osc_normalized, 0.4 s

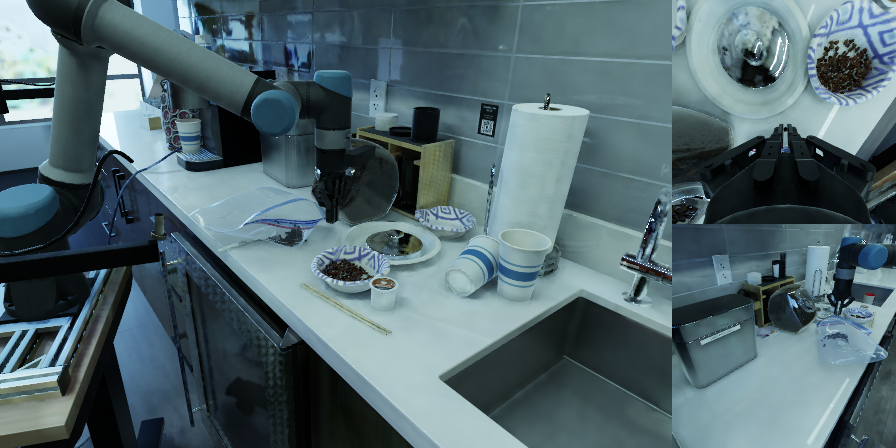R 598 4 82, -1 0 -100, -70 -72 0, 7. Camera 391 -888 460, 22 89 -40, 97 -23 1

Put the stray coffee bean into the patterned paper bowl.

[0.008, -0.085, -0.006, -0.041, -0.028, -0.060, 1.00]
